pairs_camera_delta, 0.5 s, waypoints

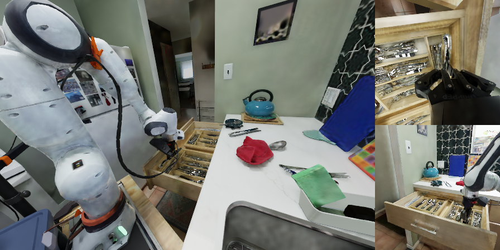R -122 216 743, -9 85 52, -81 -36 46, 16. Camera 396, -10 -91 -41

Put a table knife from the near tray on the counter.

position x=+9 y=-143 z=-70 rotation rx=-0.2 ry=+6.0 rz=+2.1 grip=-16
